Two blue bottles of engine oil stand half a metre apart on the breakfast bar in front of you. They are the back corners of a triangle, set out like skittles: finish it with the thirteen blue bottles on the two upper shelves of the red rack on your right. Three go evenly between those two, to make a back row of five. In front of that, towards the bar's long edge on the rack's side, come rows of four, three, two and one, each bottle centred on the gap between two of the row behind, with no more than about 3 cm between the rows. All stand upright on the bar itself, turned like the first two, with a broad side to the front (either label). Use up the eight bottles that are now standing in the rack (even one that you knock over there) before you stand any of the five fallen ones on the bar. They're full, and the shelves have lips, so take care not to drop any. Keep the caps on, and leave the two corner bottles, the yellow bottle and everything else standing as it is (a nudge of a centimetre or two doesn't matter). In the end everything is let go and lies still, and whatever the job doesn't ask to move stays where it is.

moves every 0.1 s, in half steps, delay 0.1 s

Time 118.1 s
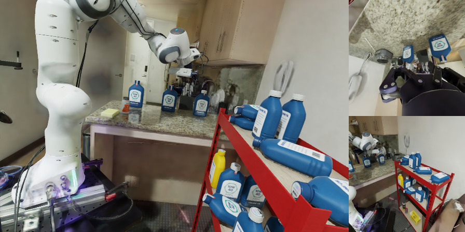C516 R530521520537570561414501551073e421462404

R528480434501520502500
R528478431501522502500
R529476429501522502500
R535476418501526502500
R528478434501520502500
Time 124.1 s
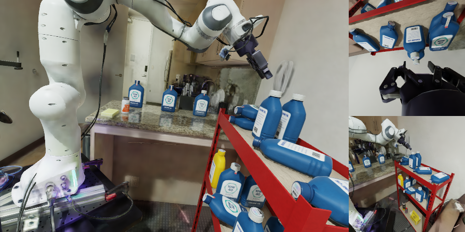C516 R589499409568571480527501596073e429463396

R496500498
R496500498
R496500498
R496500498
R496500501
R496500501
R496500501
R496500501
R496500501
R496500501
R496500498
R496502498
R496502498
R497504500
R497504500
hold
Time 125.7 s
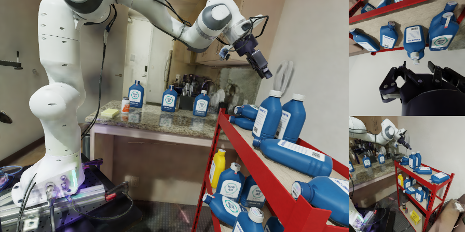C516 R588498409568571480527501596073e428463396

hold
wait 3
R517516496
R538534492
R553548489
R569558486
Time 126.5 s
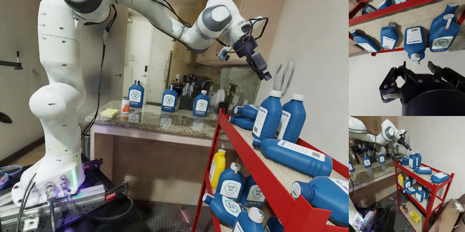C516 R589501408567571480528501596073e429463396

R573556488
R572548489
R565532490
R559520492
R549506496
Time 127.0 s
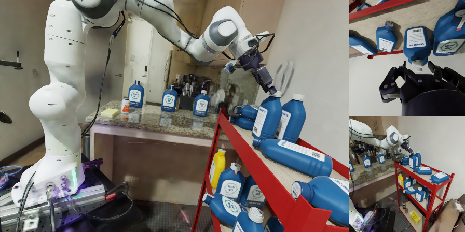C516 R596512406566572480527501596073e436465397

R540498498
R534494497
R530492498
R530494498502500496460
R526496499502500496460
